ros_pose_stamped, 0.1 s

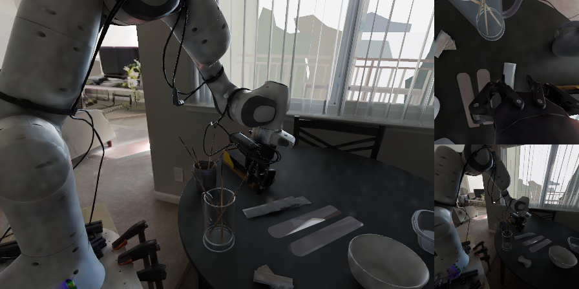R 558 21 100, -14 3 -99, 20 98 0, 62. Camera 52 -504 562, 51 76 -39, 83 -56 1
pose: {position: {x: 0.5583, y: 0.0213, z: 0.0995}, orientation: {x: -0.099, y: -0.993, z: -0.008, w: 0.071}}
gripper: {position: 0.0617}

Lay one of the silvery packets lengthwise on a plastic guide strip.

pose: {position: {x: 0.5473, y: 0.0159, z: 0.0692}, orientation: {x: -0.112, y: -0.991, z: -0.010, w: 0.065}}
gripper: {position: 0.0618}
